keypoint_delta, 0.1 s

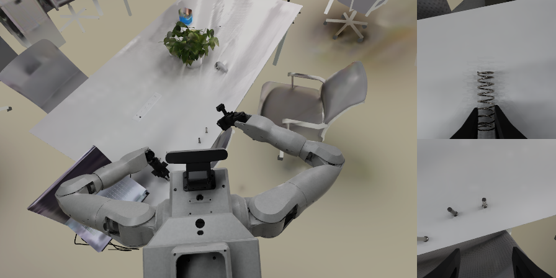R 57 1098 721, -45 77 46, 73 2 69, 47. L -283 1337 458, 43 81 -41, -69 0 -73, 15. Camera 1362, -1 88 48, 100 2 0

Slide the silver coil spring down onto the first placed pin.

R500512488478485486472486505 L494478508520496510508495501
